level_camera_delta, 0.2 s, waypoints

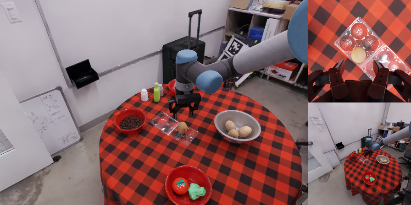R 105 601 666, 0 100 0, -99 0 -12, 58. Camera 712, -3 62 79, 100 4 0

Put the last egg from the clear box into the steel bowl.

R501543500500500500501
